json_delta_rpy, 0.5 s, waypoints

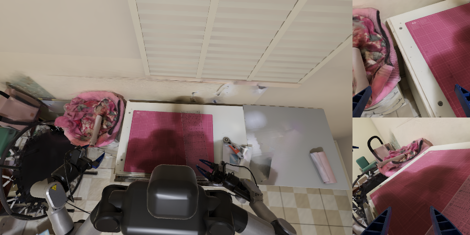R 218 -177 122, 49 87 -9, 76 -47 -45, 47. L 244 416 229, 75 -31 -59, -38 -93 1, 102. Camera 54 -29 1178, 40 1 -92, 5 -100 1

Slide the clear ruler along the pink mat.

{"right": {"position": {"x": -82.8, "y": -16.8, "z": -40.8}, "rotation": {"roll": 30.1, "pitch": 41.3, "yaw": -28.9}, "grip": 0.45}}
